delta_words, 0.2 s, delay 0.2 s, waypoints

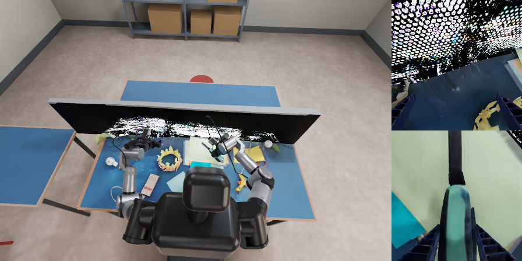R 160 1203 590, -25 93 28, 73 0 68, 45. L -285 1075 643, 24 60 76, 95 1 -31, 103. Camera 1275, 1 83 55, 100 -1 0

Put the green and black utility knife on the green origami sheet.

R right 5 down 32 away 30 cw 1 close 45
